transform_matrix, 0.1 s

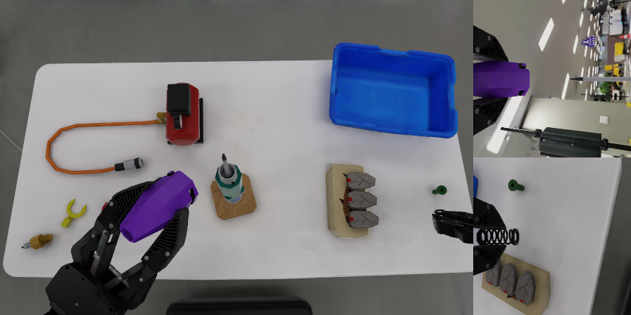R 358 -430 150, 32 19 -93, -25 96 12, 20. L 352 84 483, 75 -61 26, 64 77 0, 44. Camera 302 -1 849, 27 1 -96, 0 -100 -1
right matrix: -0.916 -0.246 0.318 0.358 -0.191 0.962 0.194 -0.430 -0.353 0.117 -0.928 0.150; gripper: 0.020
left matrix: 0.199 0.636 0.746 0.352 -0.162 0.772 -0.615 0.084 -0.967 0.001 0.256 0.483; gripper: 0.044

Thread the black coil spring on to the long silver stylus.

right matrix: -0.866 -0.300 0.400 0.369 -0.205 0.942 0.265 -0.387 -0.456 0.148 -0.878 0.189; gripper: 0.007
left matrix: 0.199 0.635 0.746 0.352 -0.162 0.772 -0.615 0.084 -0.967 0.001 0.256 0.483; gripper: 0.033
